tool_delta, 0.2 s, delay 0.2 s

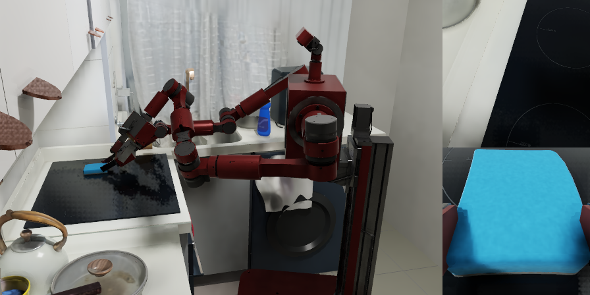R -513 699 1685, -86 49 -16, -18 0 98, 63. L -348 501 1316, -61 73 -31, -46 0 89, 92. Camera 723, 0 34 94, 100 0 0

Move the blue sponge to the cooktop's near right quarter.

R486502479500499500489 L500500500500500500501
